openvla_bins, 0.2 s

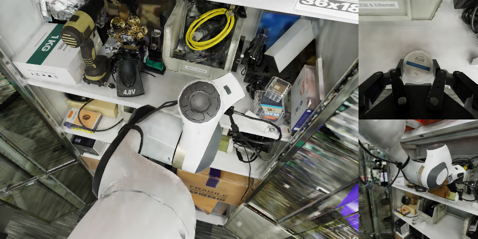R 87 -42 751, 15 -3 99, 96 25 -14, 56. Camera 946, 1 -54 -84

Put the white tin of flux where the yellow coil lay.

128 128 128 128 128 128 49
